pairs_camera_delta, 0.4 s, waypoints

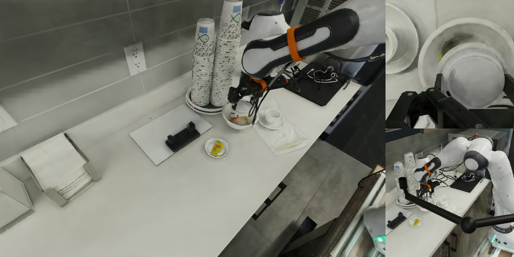R 205 -91 791, -2 67 74, -95 21 -22, 78. Camera 620, 3 -67 -75

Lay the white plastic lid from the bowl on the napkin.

position x=+85 y=-43 z=+40 rotation rx=+0.9 ry=-16.4 rz=-18.1 grip=-41
